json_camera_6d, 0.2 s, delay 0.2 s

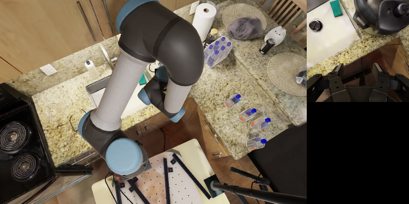R 52 -70 1080, 0 20 98, 100 0 0, 57. Camera 1458, 0 -36 -93
{"arm": {"position": [0.052, -0.070, 1.080], "rotation": [0.002, -0.979, 0.203, 1.000, 0.001, -0.003], "gripper": 0.057}}

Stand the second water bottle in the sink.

{"arm": {"position": [0.063, -0.071, 1.062], "rotation": [0.016, -0.982, 0.190, 1.000, 0.015, -0.006], "gripper": 0.058}}
